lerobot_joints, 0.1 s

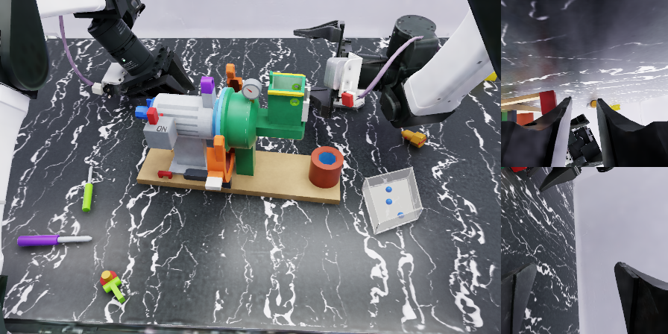R joints 12 136 71 68 -70 -66, 494 -49 106, 14 99 1, 34 -6 94, 90. L joints -3 146 125 -64 26 -90, 499 170 27, 7 -45 -89, 99 -6 10, 29. Camera -104 -8 483, 67 5 -74, 6 -100 -2
{"right_j1.pos": 12.1, "right_j2.pos": 136.0, "right_j3.pos": 71.5, "right_j4.pos": 68.0, "right_j5.pos": -69.5, "right_j6.pos": -65.7, "right_grip.pos": 100, "left_j1.pos": -3.5, "left_j2.pos": 146.2, "left_j3.pos": 124.8, "left_j4.pos": -63.6, "left_j5.pos": 26.1, "left_j6.pos": -90.1, "left_grip.pos": 32}

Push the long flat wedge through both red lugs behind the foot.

{"right_j1.pos": 12.1, "right_j2.pos": 136.0, "right_j3.pos": 71.5, "right_j4.pos": 68.0, "right_j5.pos": -69.5, "right_j6.pos": -65.7, "right_grip.pos": 100, "left_j1.pos": -3.5, "left_j2.pos": 146.2, "left_j3.pos": 124.8, "left_j4.pos": -63.8, "left_j5.pos": 26.1, "left_j6.pos": -90.3, "left_grip.pos": 33}
